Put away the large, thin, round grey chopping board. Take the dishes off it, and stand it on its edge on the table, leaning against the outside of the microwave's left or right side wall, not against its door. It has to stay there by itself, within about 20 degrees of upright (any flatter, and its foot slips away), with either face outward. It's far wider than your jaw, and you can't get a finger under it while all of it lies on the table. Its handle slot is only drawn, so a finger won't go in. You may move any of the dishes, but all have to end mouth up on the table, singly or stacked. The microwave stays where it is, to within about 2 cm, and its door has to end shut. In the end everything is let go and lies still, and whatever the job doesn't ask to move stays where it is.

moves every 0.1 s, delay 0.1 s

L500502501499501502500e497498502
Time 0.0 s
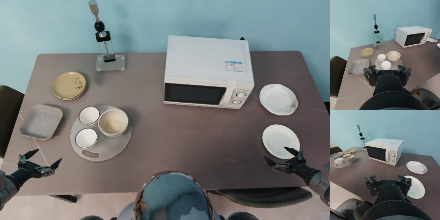C562 R614721319466560572592504540103e614689178 L390718311526559576594502466103e400688170

L501509503497504506500e490493506
L502519505494508512500e481485513
L504527508491513517500e472478521
L506533510489517521500e466474529
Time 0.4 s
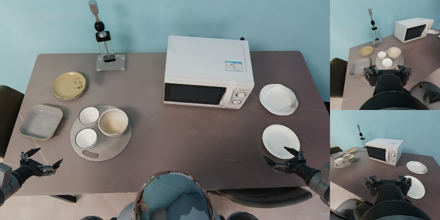C562 R614721319466560572592504540103e614689178 L389724313524567570590512458103e394684174

L507536511489520524500e465473536
L508538512490522525500e466473542
L512539513490525525500e467474548
L514538514491526525500e470478553
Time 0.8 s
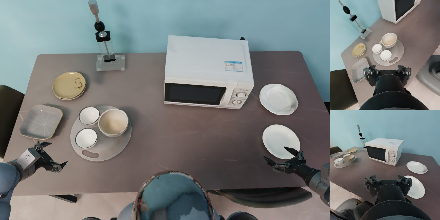C562 R614721319466560572592504540103e614689178 L391738319514584552566531432103e380674188

L518536515493527523500e475483555
L521533514494526520500e480488553
L522529513495523517500e485492549
L521524511497520513500e490496542
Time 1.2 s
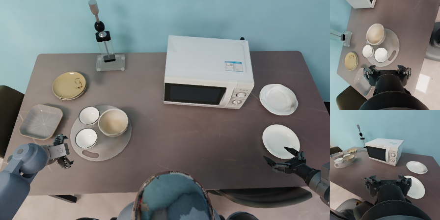C562 R614721319466560572592504540103e614689178 L396751326502591541525539411103e369667209

L518519507498516509500e494498531
L511512503498509505500e497500518
L506505501499503502500e499500508
L502501499
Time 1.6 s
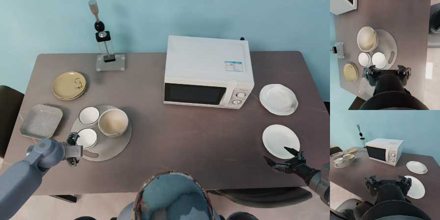C562 R614721319466560572592504540103e614689178 L402757329499593538504538408103e366666220

L500500499
hold
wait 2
L500501501500500500495
L500503501500500500495
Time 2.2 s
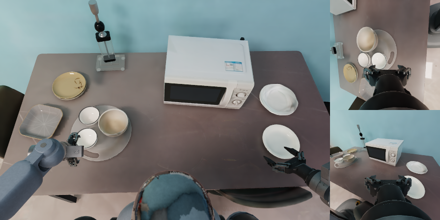C562 R614721319466560572592504540103e614689178 L402758329498593538504538407103e366666221

L500504502500500500487
L500506502500500500490
L500510503499500500474
L500513503499500500479
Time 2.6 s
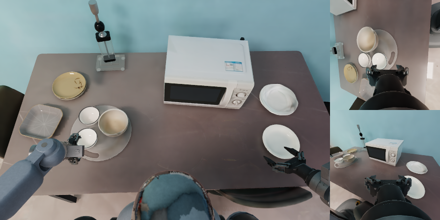C562 R614721319466560572592504540103e614689178 L403759330498592538503538408089e366666222

L500514504500500500463
L500515503499500500473
L500517504499500499469
L500518506499499499482
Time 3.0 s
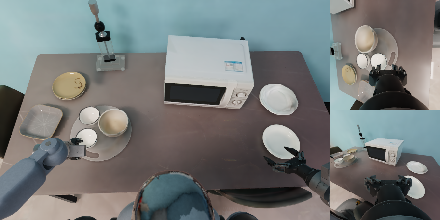C562 R614721319466560572592504540103e614689178 L403764332499592538503538408050e365667226

L499520505499499500488
L500520506
L499521505
L499521506
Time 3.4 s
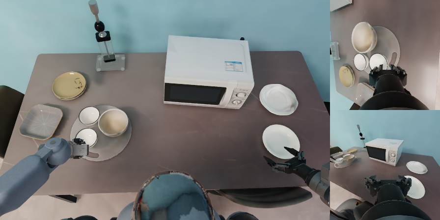C562 R614721319466560572592504540103e614689178 L403771335499592538503538408034e365667232

L498518505
L498515503
L498508501499500500466
L499504499499500500466
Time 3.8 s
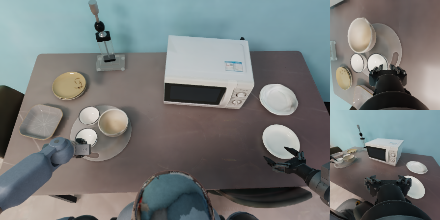C562 R614721319466560572592504540103e614689178 L403777338499592538504538408029e365668237

L500502499500500500477
L501501500500500500495
L501501499500500500495
L501501499500500500495
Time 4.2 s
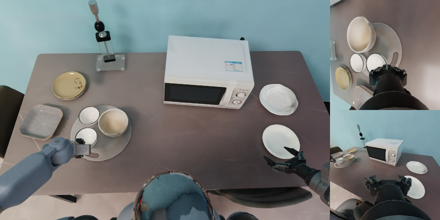C562 R614721319466560572592504540103e614689178 L402777338498592538504538408007e365668237

L500496499
L500491499
L500485500
L501480504
L501481506
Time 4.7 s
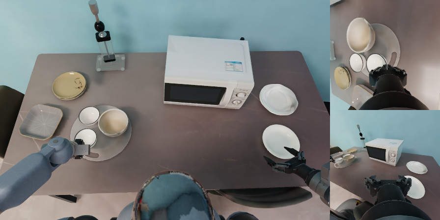C562 R614721319466560572592504540103e614689178 L403775336499593536504536407007e365668235

L500486505
L499491504
L500494504
L500496504
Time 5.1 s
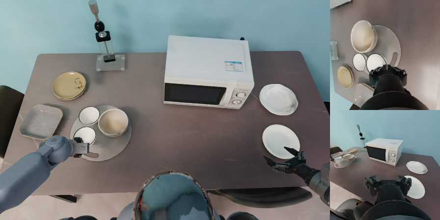C562 R614721319466560572592504540103e614689178 L403771336499593537504537407007e365668234

L500496504
L500496504
L499496504
L500497503
L500498501
hold
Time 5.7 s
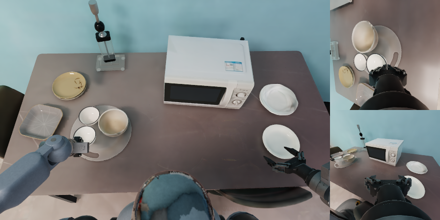C562 R614721319466560572592504540103e614689178 L403770337499593537504538407007e365668233

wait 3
L493500497
L487501493
L477502487
L471503482
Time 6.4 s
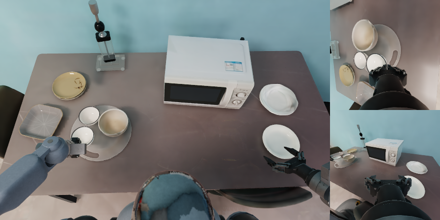C562 R614721319466560572592504540103e614689178 L400770335499592538503538408007e365667230

L476504484
L477504484
L474504482e504504473
L465505478e506506468
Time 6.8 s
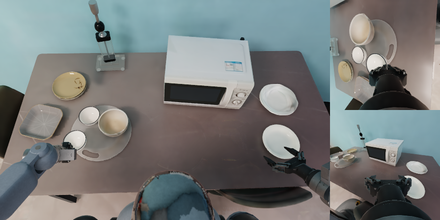C562 R614721319466560572592504540103e614689178 L390770329499592539503539408007e366666220

L478503487
L478502488
L474503483
L465503479
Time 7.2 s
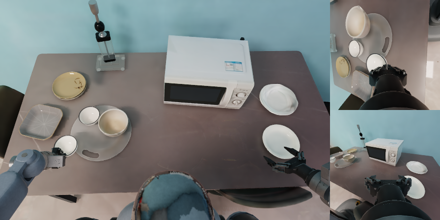C562 R614721319466560572592504540103e614689178 L380771323499592538503538408007e368667211

L477503486
L477502486
L474502483
L464503479
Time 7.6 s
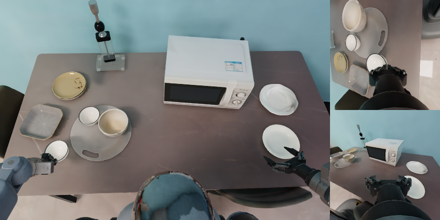C562 R614721319466560572592504540103e614689178 L370771316499592538503538408007e371666204

L476503486
L477502487e504505490
L478502486e505505489
L475503484
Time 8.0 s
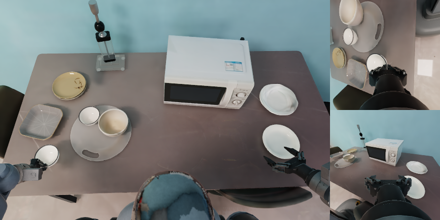C562 R614721319466560572592504540103e614689178 L360771310499592538503539408007e373667199

L486503490
L489505493
L490506493
L490507491
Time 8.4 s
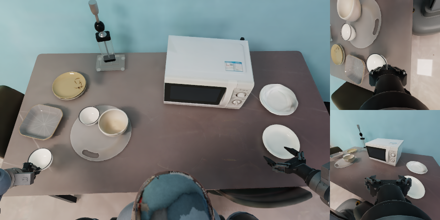C562 R614721319466560572592504540103e614689178 L354772307498592539503539408007e374667196

L494508494
L497510496
L499510496
L500507496
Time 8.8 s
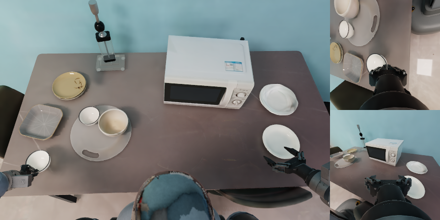C562 R614721319466560572592504540103e614689178 L352774305498592539504539408007e374667196

L500507497
L501507498
L501508498
L500508498
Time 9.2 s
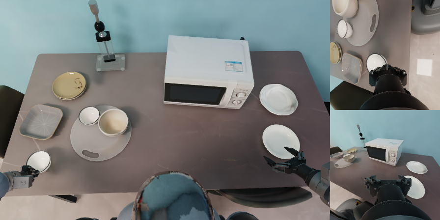C562 R614721319466560572592504540103e614689178 L352776305498592538504539408007e374667197

L500507497
L500505497
L500503497
L500503498
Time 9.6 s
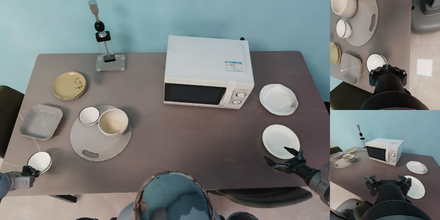C562 R614721319466560572592504540103e614689178 L352778305498592538503538408007e374667198

L500503498
L500502498
L500501498
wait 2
L500501499499500500526
L500501499499500500526
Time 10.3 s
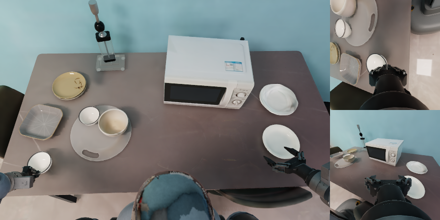C562 R614721319466560572592504540103e614689178 L352778304498593538504538408008e374667198

L500500500500500500521
L500500500500500500507
hold
hold
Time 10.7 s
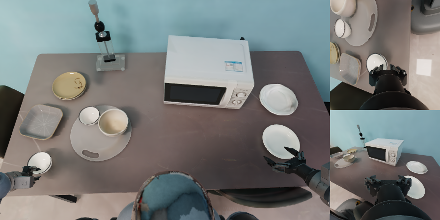C562 R614721319466560572592504540103e614689178 L352778304498593538503538407031e374667198

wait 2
L500493497
L500487494
L501476491
L503469489
L502466491
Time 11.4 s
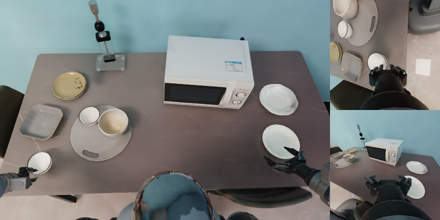C562 R614721319466560572592504540103e614689178 L351771301498593537504537407031e376667193

L503468494
L502477497
L502485499
L502493499
